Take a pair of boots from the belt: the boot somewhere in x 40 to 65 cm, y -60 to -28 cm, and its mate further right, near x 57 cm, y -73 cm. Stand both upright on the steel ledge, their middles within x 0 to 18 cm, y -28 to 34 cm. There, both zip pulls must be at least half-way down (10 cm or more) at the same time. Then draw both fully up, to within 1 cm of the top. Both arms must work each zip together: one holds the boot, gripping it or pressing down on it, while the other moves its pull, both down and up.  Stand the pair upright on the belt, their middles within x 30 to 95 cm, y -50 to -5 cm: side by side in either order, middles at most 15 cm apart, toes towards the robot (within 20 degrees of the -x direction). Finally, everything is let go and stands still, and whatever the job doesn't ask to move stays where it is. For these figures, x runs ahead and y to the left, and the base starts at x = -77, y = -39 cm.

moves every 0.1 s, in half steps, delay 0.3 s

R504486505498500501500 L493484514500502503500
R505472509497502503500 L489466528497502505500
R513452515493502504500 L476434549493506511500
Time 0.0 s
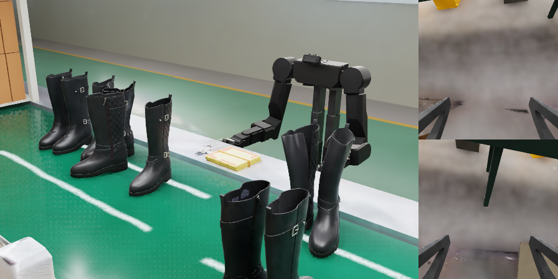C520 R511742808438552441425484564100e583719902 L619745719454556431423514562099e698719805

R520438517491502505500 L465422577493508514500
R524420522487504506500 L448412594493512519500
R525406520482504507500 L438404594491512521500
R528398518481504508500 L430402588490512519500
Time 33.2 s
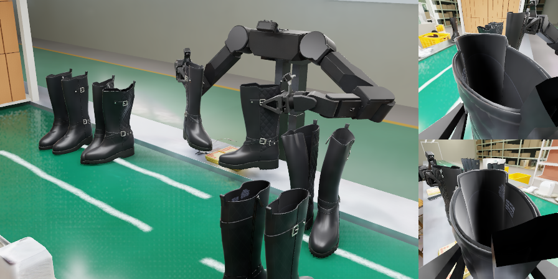C520 R483613736526515405404502474051e481640850 L552619670409515539539500592053e664615678

R500490500
R500492500
R500494500
R500496500
R500496500
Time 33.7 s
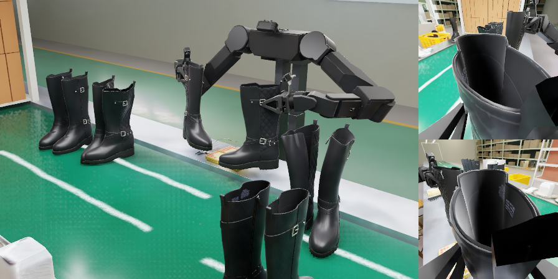C520 R483612736526515405403502474051e481639850 L552619670409515539539500592053e664615678

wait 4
B499504500
B497509500
B496514500
B495517500
B494519500
B494519501
B493520500
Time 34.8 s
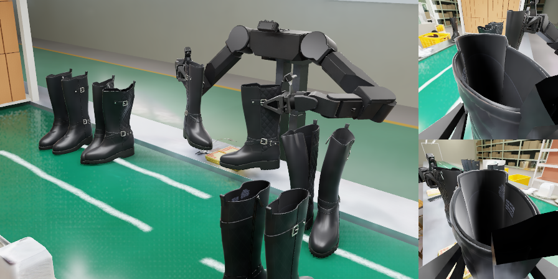C520 R485612735526515405403501474051e482639849 L553619669409515539539500592053e666615677

B493520500
B493520500
B493520500
B493519500
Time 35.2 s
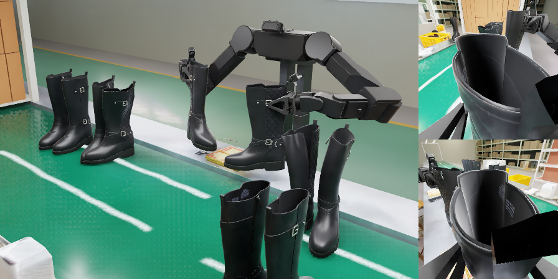C520 R489612733526515405403501474051e487639847 L558619667409515539539500592053e670615674

B493519500
B493519500
B493520500
B493520500
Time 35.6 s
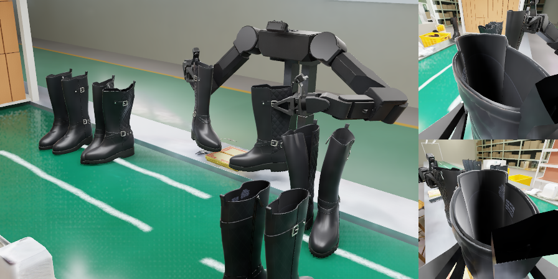C520 R494612731526515405403501474051e491639845 L563619665409515539539500592053e675615672

B493520500
B493520500
B494520501
B494519500
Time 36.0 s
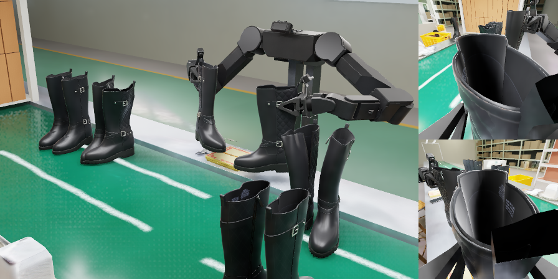C520 R498612729526514405403501474051e496639843 L567619663409515539539500592053e680615670

B494519500
B493519500
B493519500
B493520500
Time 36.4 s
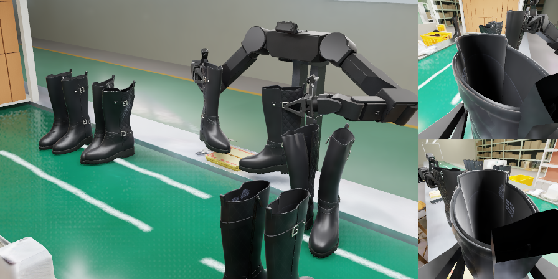C520 R503612726526514405403501474051e500639840 L572619661409515539539500592053e684615668

B493520500
B493520500
B493520500
B493520500
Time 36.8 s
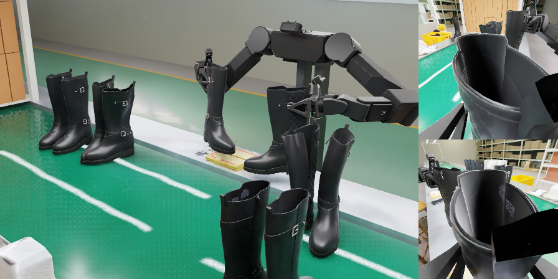C520 R508611724526514405403501474051e505639838 L576619659409515539539500592053e689615666

B493520500
B493520501
B493519501
B493519500
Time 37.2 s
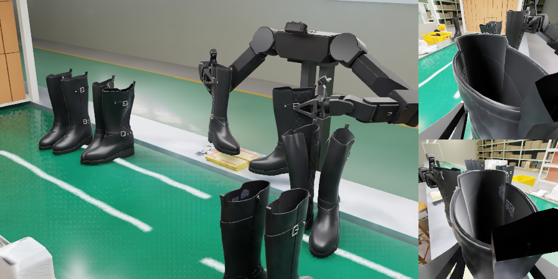C520 R512611722526514405403501474051e510639836 L581619656409515539539500592053e694615664

B494519500
B494519500
B494520500
B493520500
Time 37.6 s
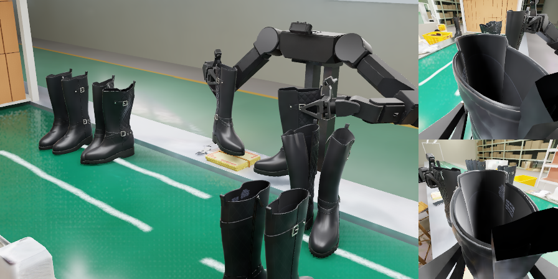C520 R517611720526514405403501474051e515639834 L586619654409515539539500592053e699615661

B493520500
B493520500
B493520500
B493519500
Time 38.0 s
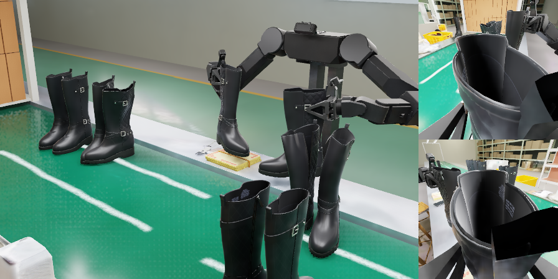C520 R521611718526514405403501474051e519639832 L590619652409515539539500592053e703615659

B493519500
B493519500
B493520500
B494520500
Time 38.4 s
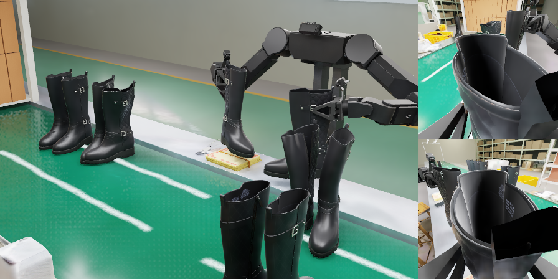C520 R526611716526514405403501474051e524639830 L595619650409515539539500592053e707615657

B494520500
B493520500
B493520500
B493519500
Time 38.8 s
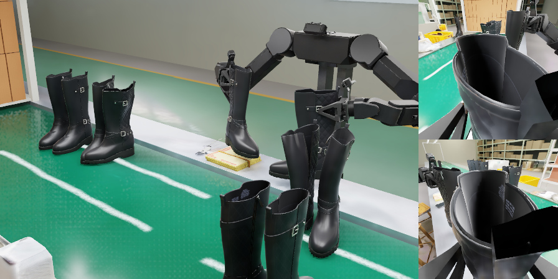C520 R531611713526514405403501474051e528639827 L599619648409515539539500592053e712615655

B493519500
B493519500
B493520500
B493520500
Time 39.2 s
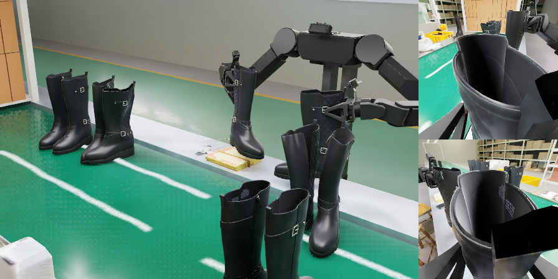C520 R536611711526514405403501474051e533639825 L605619645409515539539500592053e717615653

B493520501
B493520501
B494520500
B494519500
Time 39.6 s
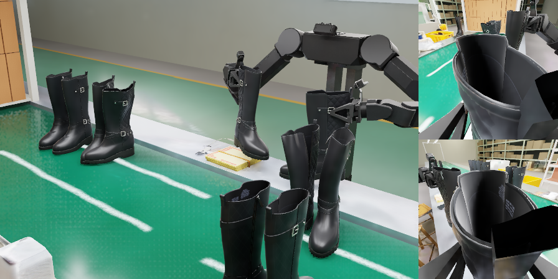C520 R540611709526514405403501474051e537639823 L609619643409515539539500592053e721615651

B494519500
B493519500
B493519500
B493520500
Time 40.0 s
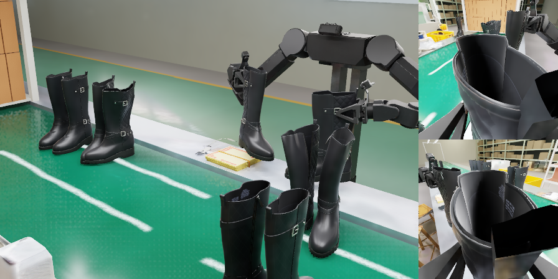C520 R544611707526514405403501474051e542639821 L613619641409515539539500592053e726615649

B493520500
B493520500
B493520500
B493520500
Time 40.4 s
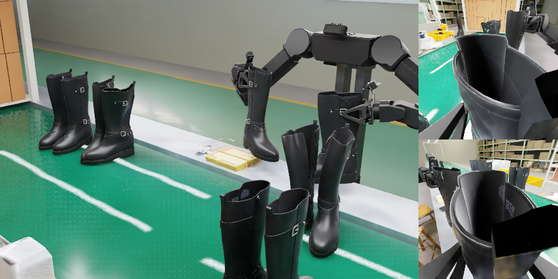C520 R549611705526514405403501474051e547639819 L618619639409515539539500592053e730615646

B493519500
B493519500
B494519500
B494519500
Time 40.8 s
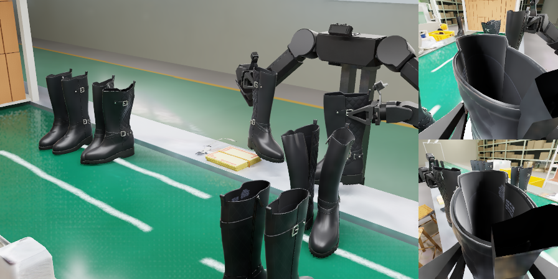C520 R554611703526514405403501474051e551639817 L623619637409515539539500592053e735615644

B494520500
B493520500
B493520500
B493520501
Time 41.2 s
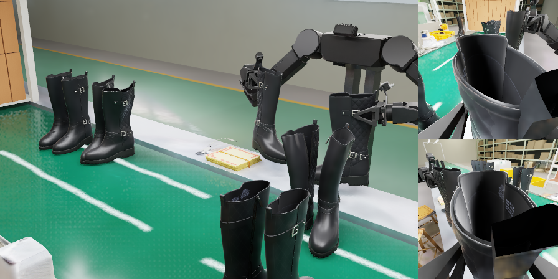C520 R558611701526514405403501474051e556639815 L627619635409515539539500592053e740615642

B493520500
B493520500
B493519500
B493519500
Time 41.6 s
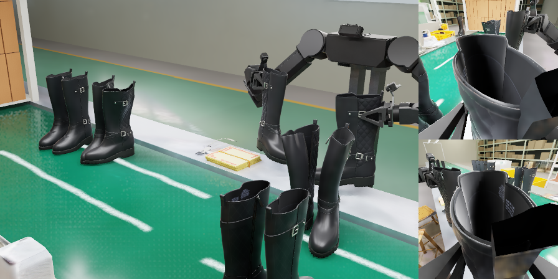C520 R563611698526514405403501474051e560639812 L632619633409515539539500592053e744615640

B493519500
B493519500
B495515500
B497510500
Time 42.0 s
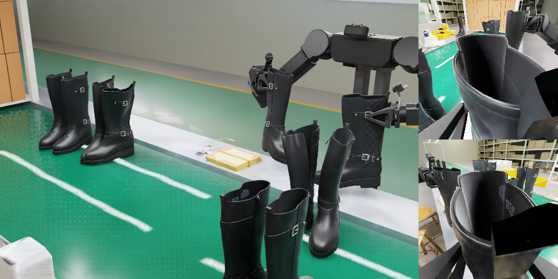C520 R568611696526514405403501474051e565639810 L636619631409515539539500592053e749615638

B498506500
hold
hold
hold
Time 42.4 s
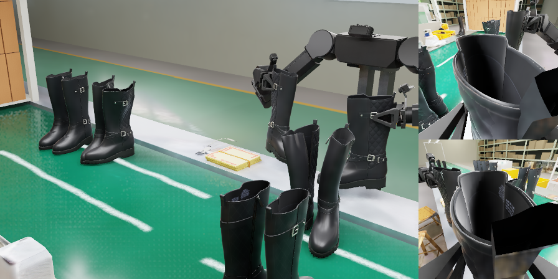C520 R571611695526514405403501474051e568639809 L640619629409515539539500592053e752615636

hold
R497524503 L497518503503506503490
R494548505500504497490 L494536505506512503490
R480580508505510493490 L489550497508510503490
R480598508506508489490 L482556495510510505490
R481580503505508490490 L486546497508506503490
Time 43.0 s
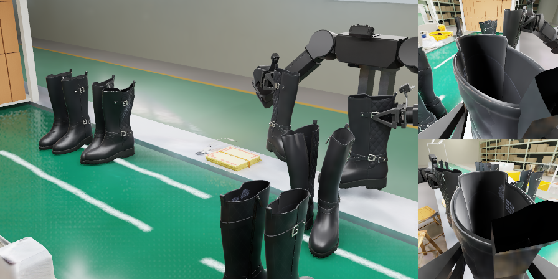C520 R572612695527512404404498473051e570640810 L641621631411514544545501589053e751617636

R480560502505508493490 L488536492507500502490
R489540502502504496490 L493528495
R493536501 L494528497
R490530501503504494490 L497522500
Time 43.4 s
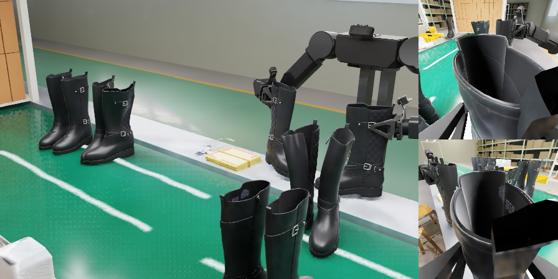C520 R570627696524514404403502476051e576644812 L639629630413511549549500587053e746623636

R491522502503504494490 L499516499
R496514501 L500514500
R496512501 L500516500
R496512501 L500516500
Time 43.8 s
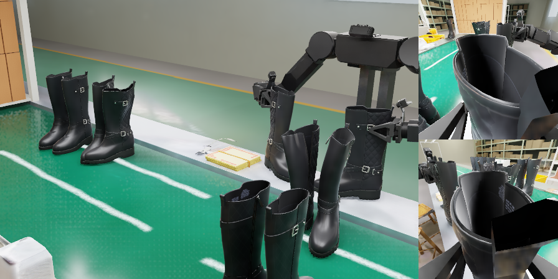C520 R570630696524514404403502476051e577645813 L639630630413510549549501587053e745625637

R496512501 L500514500
R496510501 L499512501
R496506501 L497512503
R497506500 L498510504
R497504500 L500510503
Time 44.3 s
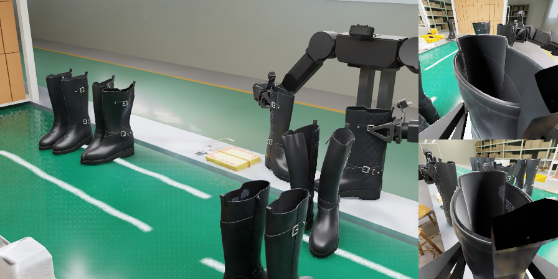C520 R570630696523513404403503477051e578646813 L639630630413509548549500587053e745625637

L500508503
L500508503
L500508503
L501506501
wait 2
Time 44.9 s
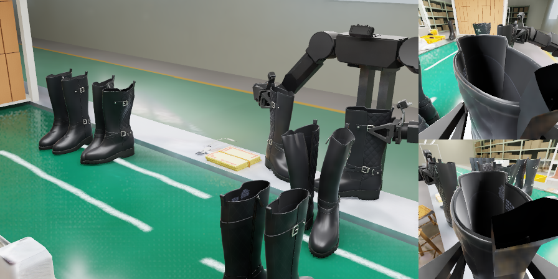C520 R570630696523513404403503477051e578646813 L639630630413508548548500587053e745626637

hold
Re484476512
Re466454522
R503500503e453434529
R504502504506498503490e451430526
R503502500e451428520
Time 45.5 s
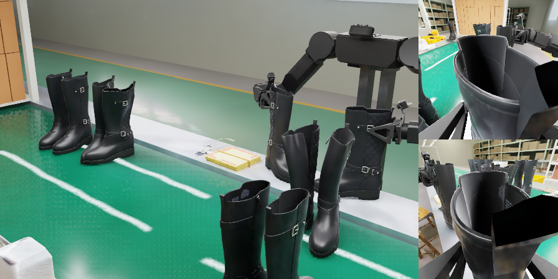C520 R569631696522511403402504478051e576643814 L639631630413508548548499588053e745626637

Re450420519
Re448414517
Re450412513
R498502504
